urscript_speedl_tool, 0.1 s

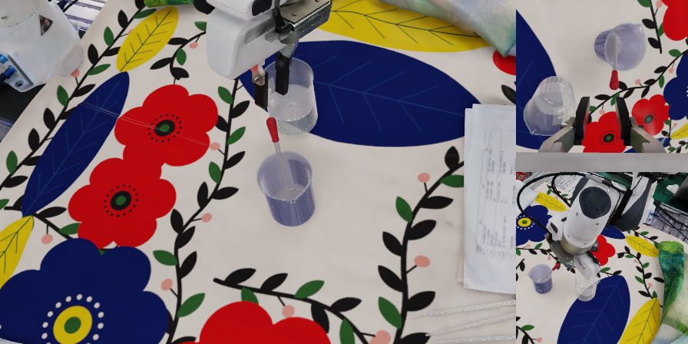R -88 612 512, -17 96 -23, -62 -28 -73, 32. Camera 787, -15 84 53, 98 17 0

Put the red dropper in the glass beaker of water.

speedl(in_tool([0.018, 0.018, 0.004, -0.11, -0.02, 0.00]), a=5)
rq_move(154)
